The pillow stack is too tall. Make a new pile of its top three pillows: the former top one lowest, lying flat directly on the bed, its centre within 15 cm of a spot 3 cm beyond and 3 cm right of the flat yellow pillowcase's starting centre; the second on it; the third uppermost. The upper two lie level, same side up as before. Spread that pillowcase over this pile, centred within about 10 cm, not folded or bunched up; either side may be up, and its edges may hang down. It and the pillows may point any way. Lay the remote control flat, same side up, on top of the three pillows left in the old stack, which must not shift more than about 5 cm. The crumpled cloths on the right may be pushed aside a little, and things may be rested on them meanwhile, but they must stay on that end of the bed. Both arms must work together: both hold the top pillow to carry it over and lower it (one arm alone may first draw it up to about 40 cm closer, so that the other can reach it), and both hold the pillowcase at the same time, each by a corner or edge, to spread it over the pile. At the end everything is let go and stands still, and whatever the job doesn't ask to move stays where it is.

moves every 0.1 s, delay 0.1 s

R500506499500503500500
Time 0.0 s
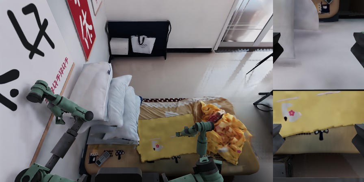C549 R596799382501597525600500498076e612781320 L375723380500600500499500400076e418700372

R499511499500505500500
R497529497501512499500
R496544495502519499500
R495553492502522498500e481519453
R495556492502523498500e478516455
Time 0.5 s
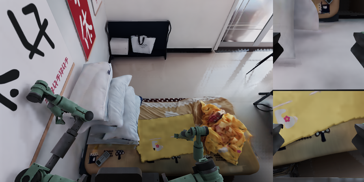C549 R595815380510596527595498470076e605787308 L375723380500600500499500400076e418700372

R495558491501524498500
R495558491501524498500
R494558492502524498500
R494558491502524499500
R493558491502524499500
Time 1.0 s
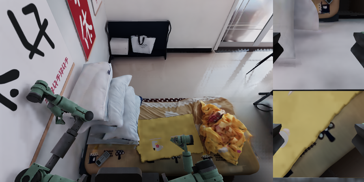C549 R593845377525594522571498430076e590792290 L375723380500600500499500400076e418700372

R493558492501524498500
R493557492501524498500
R494557493502524498500
R494554493502522499500e487499511
R494549494502520499500e494499517
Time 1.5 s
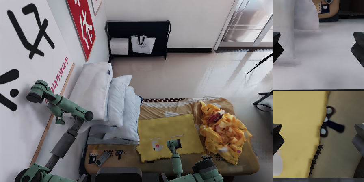C549 R589875372536593511531499405076e575793287 L375723380500600500499500400076e418700372

R497534497501513499500
R498518499500506499500
R499508500500503500500
R499503500e504500503
Re505501502
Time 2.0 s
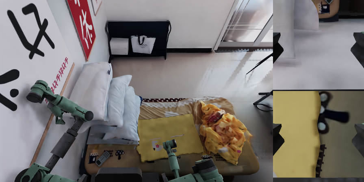C549 R589885371539592507518500402076e573792291 L375723380500600500499500400076e418700372

hold
hold
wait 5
R503507501
R505514501
R510524502
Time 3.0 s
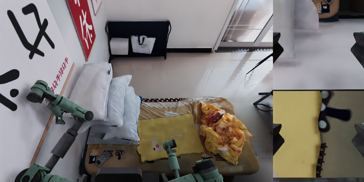C549 R589887371539592507519500402076e574792292 L375723380500600500499500400076e418700372

R514533502
R513528502e514500513
R510520502e512500511
R506512502
R503507501
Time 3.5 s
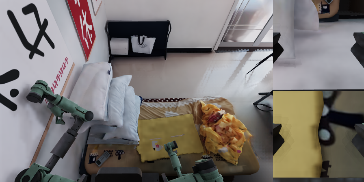C549 R595901372539592507518500402076e579792296 L375723380500600500499500400076e418700372

R502503501500501500460
R501501500500501500460
R500500500500500500460
R500500500500500500460
R500500500500500500472
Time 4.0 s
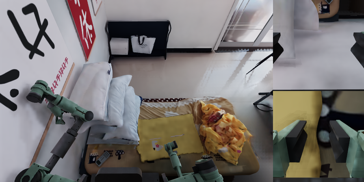C549 R595901372539592506518499402021e579792297 L375723380500600500499500400076e418700372

R500500500500500500485
R500500500500500500492
R500500500500500500492
R500500500500500500492
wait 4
R497498500499500500492
R494496499497499499492
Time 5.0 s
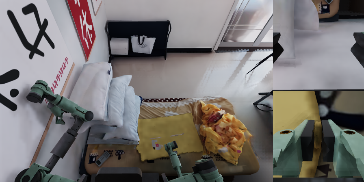C549 R595901372539592506517499402008e578792299 L375723380500600500499500400076e418700372

R485489499492498498492
R478484498488497497492
R474481498486497497492
R471479499485496497492
R474474500485496497492
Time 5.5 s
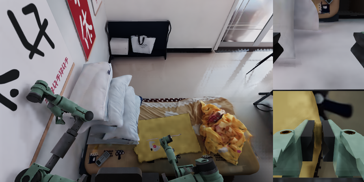C549 R585893370544589488521477405008e571788312 L375723380500600500499500400076e418700372

R478470498485496497492
R490460497484495496492
R500452496483493495492e497488527
R505448495486494495492e502493518
R507446493488495496492
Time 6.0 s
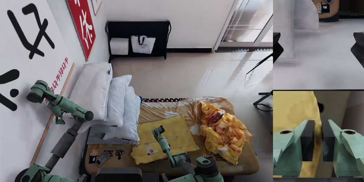C549 R579871367552579468528449419008e565782326 L375723380500600500499500400076e418700372

R508446492489496496492
R508447492491497496492
R508448494492497496492
R508448495492496496492
R503454508494495497492
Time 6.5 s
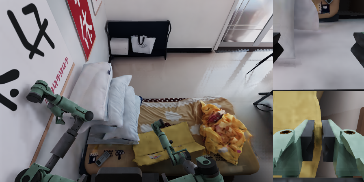C549 R584843363560569459529433432008e566779331 L375723380500600500499500400076e418700372

R499460519495495497492
R496465534497493498492
R494468543498491498492
R499472546499489499492
R506475545500488500492
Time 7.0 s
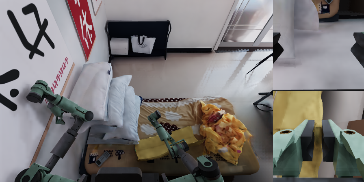C549 R582825380568564464537428441008e565772342 L375723380500600500499500400076e418700372

R522483536500489499492
R536490528500490499492
R547497522499491498492
R551500519499492498492
R553500515499491499492
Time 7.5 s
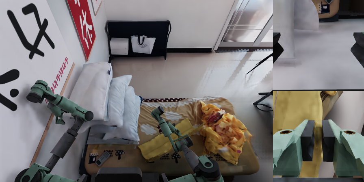C549 R601821395575562477547426451008e575771346 L375723380500600500499500400076e418700372

R553500514500490499492
R554501508500488498492
R553501502499486498492e554514476
R556501498499484498492e560512470
R557501498499483498492
